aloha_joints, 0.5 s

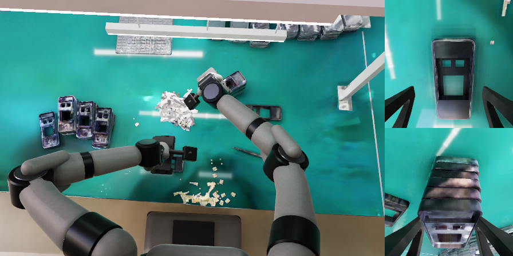R joints -52 6 -64 -58 -53 13 -75, 571 -49 77, 23 -31 -92, 79 61 0, 54. L joints -55 49 -86 -116 11 50 -33, 321 113 55, 2 -12 -99, -100 0 -2, 75. Camera 76 19 1169, 31 1 -95, 7 -100 1
[-0.961, 0.855, -1.508, -2.030, 0.198, 0.878, -0.568, 0.83, -0.906, 0.101, -1.121, -1.020, -0.928, 0.232, -1.318, 0.60]

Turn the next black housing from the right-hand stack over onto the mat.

[-0.911, 1.042, -1.399, -2.037, 0.274, 0.519, -0.599, 0.84, -0.918, 0.121, -1.127, -1.056, -0.914, 0.240, -1.333, 0.51]
